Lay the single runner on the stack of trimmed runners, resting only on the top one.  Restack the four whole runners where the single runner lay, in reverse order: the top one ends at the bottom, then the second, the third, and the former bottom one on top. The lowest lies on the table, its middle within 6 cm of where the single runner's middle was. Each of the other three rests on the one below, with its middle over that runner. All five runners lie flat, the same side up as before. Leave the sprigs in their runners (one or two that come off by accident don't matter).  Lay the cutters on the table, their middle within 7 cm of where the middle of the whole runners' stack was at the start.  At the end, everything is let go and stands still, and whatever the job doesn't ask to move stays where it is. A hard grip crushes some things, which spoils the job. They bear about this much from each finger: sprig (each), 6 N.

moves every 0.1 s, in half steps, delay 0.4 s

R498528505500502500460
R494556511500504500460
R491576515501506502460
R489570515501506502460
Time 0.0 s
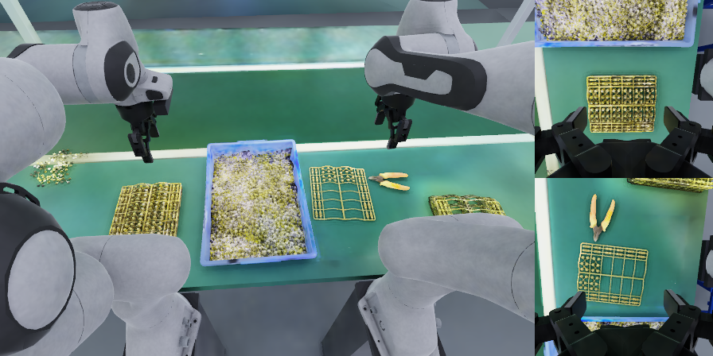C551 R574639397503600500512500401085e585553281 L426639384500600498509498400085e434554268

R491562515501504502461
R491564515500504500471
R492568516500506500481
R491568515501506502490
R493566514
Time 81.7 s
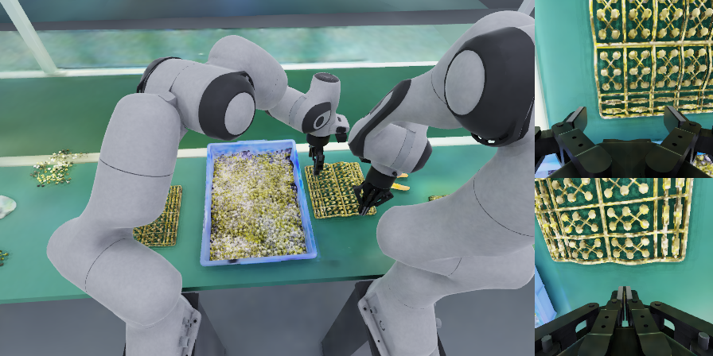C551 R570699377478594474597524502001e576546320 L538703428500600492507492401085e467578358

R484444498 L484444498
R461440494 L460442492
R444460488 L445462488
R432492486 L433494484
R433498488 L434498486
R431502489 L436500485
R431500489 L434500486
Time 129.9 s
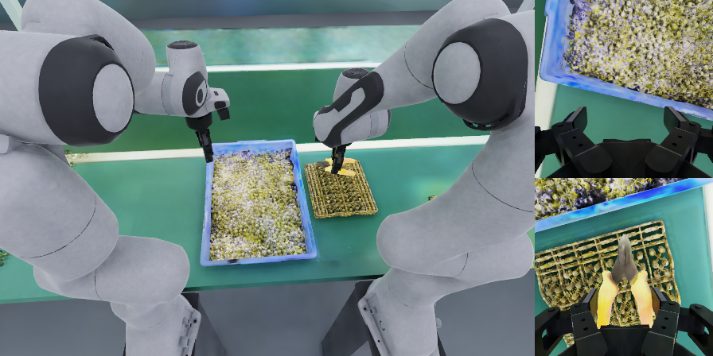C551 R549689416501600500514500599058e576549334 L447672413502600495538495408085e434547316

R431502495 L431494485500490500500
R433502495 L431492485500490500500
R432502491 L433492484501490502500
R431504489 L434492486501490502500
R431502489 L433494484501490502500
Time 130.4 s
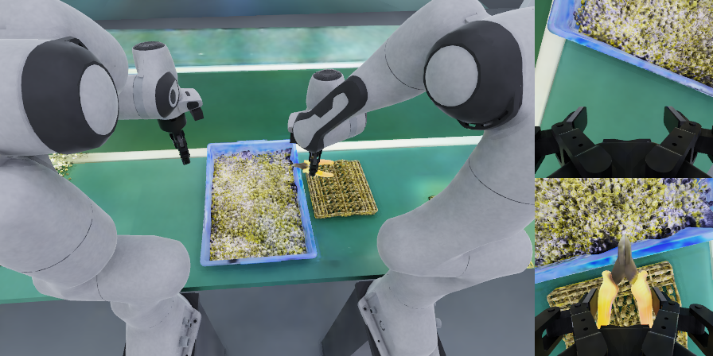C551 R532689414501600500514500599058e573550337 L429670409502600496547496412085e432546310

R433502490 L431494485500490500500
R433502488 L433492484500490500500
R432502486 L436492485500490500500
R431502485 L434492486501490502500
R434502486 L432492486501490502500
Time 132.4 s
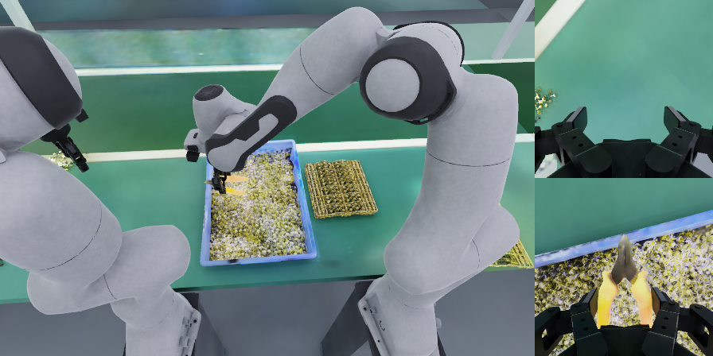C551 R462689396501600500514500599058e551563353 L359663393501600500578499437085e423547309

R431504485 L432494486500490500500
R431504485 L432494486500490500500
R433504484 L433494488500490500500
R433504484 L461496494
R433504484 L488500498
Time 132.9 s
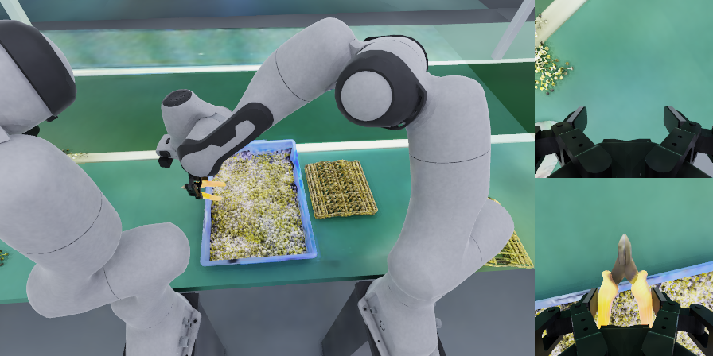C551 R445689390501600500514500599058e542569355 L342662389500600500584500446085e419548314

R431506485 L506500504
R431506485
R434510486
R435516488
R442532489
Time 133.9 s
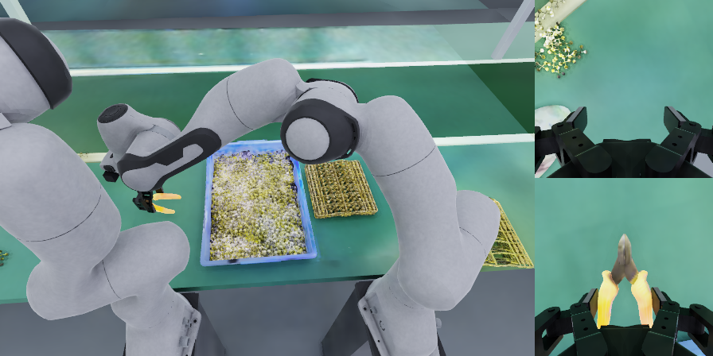C551 R412695381501600499514501599058e522590354 L333661388500600500586500450085e416549317

R496528501
R496532500
R494530502
R495520504
R497512503
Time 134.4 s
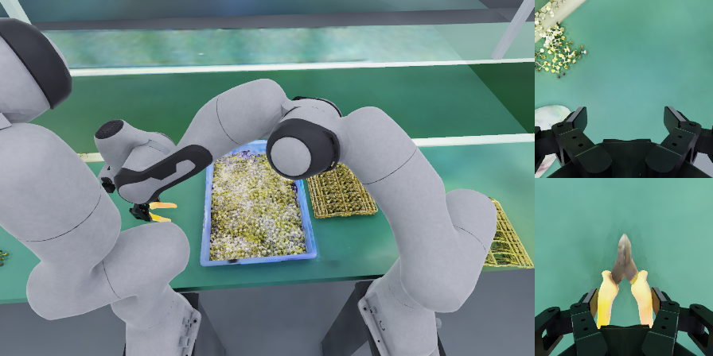C551 R409704380501600499514501599058e517598354 L333661388500600500586500450085e416549317

R498514501
R498516501
R498520501
R498520501
R496514501
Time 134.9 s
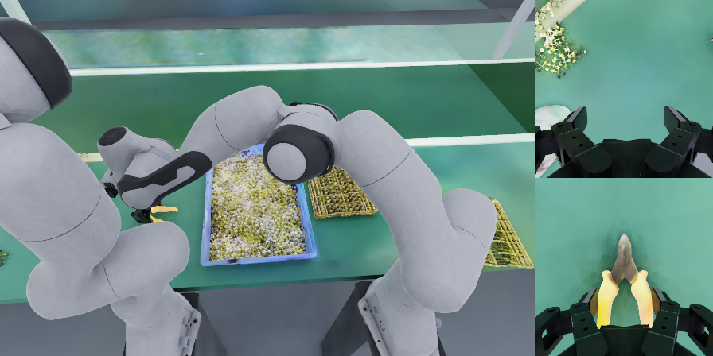C551 R409708380501600499514500599058e516601354 L333661388500600500586500450085e416549317

R496508501
R497504503
R499504503
R501504502
R500504500
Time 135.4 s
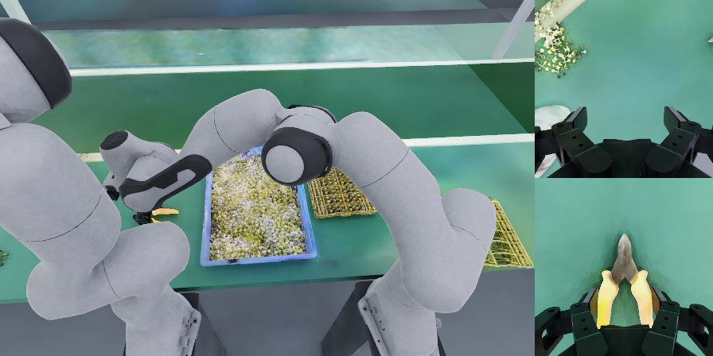C551 R409711380501600499514500599058e516602354 L333661388500600500586500450085e416549317

hold
hold
hold
R500486500501500502523
R500472500501500502523
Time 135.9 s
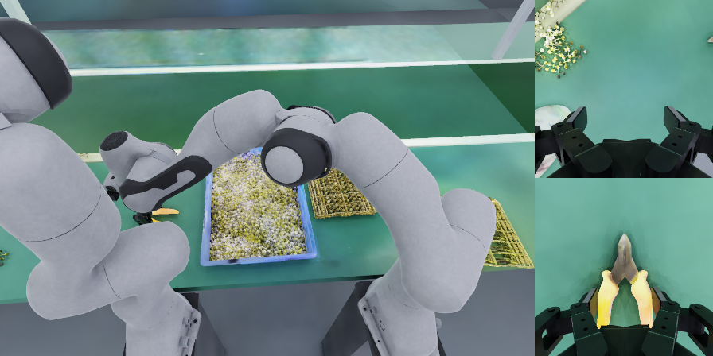C551 R409711380501600500514500599058e516602354 L333661388500600500586500450085e416549317

R502450499500500500523
R506440498497500499516
R505438496497500499507
R506442498
R505442496
R505442496
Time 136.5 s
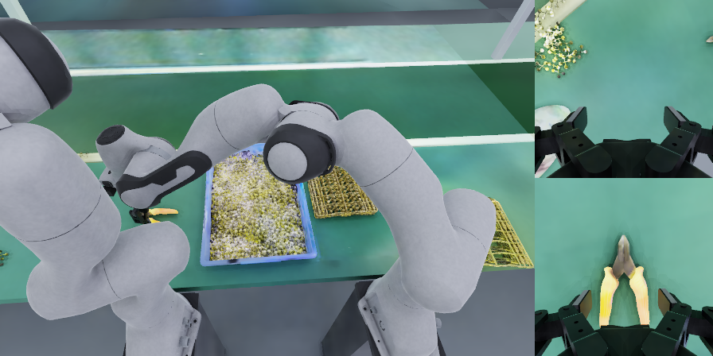C551 R408702380500600501514499599081e517598353 L333661388500600500586500450085e416549317

R506466498
R506492498
R504508499
hold
hold
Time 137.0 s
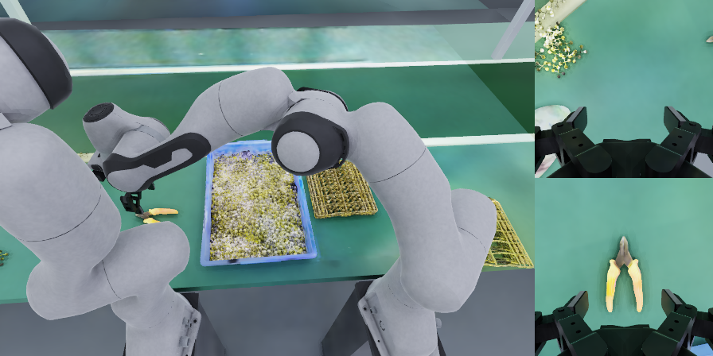C551 R408688380500600501514499599081e519592352 L333661388500600500586500450085e416549317

hold
hold
hold
hold
hold
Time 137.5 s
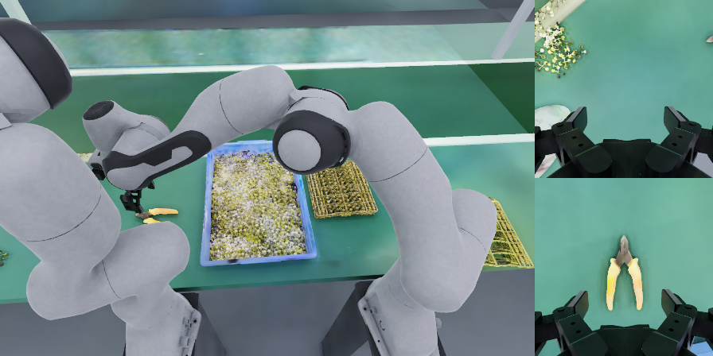C551 R408689380500600500514500599081e520591352 L333661388500600500586500450085e416549317

hold
hold
hold
hold
hold
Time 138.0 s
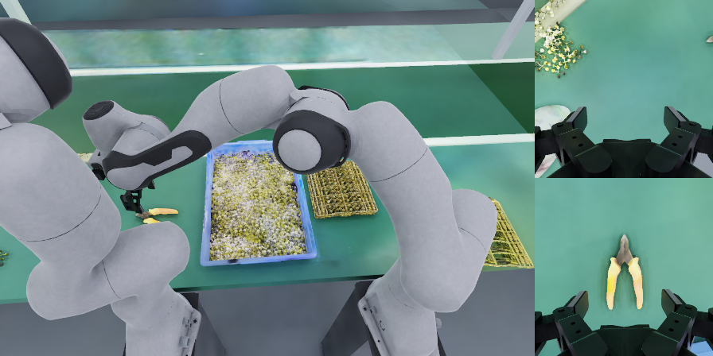C551 R408689380501600500514500599081e520591352 L333661388500600500586500450085e416549317

hold
hold
hold
hold
hold
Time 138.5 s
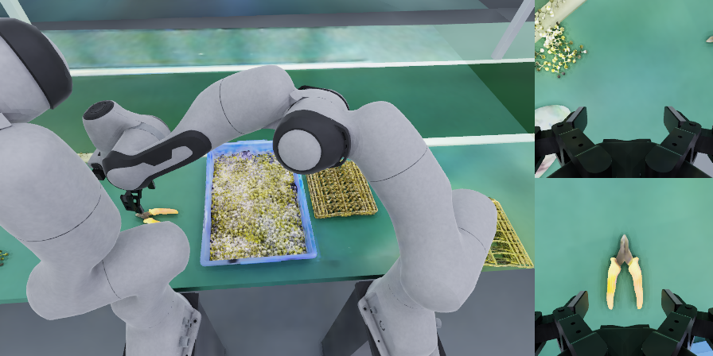C551 R408689380501600500514500599081e520591352 L333661388500600500586500450085e416549317

done
